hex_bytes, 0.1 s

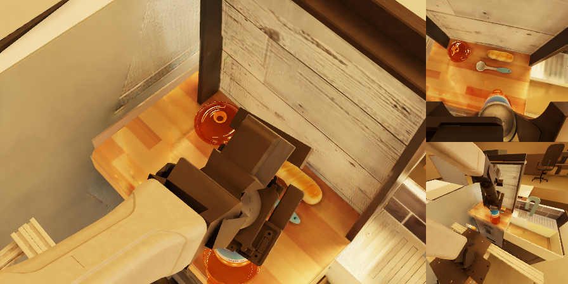R 29 683 237, 27 88 38, 82 -1 -57, 61. Camera 806, 0 88 48, 100 0 0

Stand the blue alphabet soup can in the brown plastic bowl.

800800800800800800564
